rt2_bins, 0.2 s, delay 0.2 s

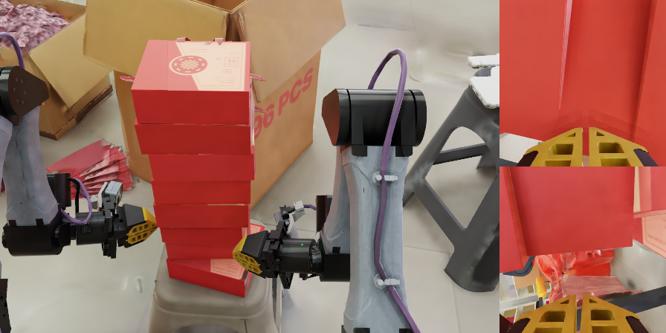R 279 -41 -48, 14 95 -29, -6 -28 -96, 0. L 327 132 -55, 42 -88 -23, 14 -19 97, 0. Camera -218 -122 618, 73 9 -68, 13 -99 1

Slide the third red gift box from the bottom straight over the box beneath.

0 128 127 128 127 128 128 255 128 129 128 127 128 129 255
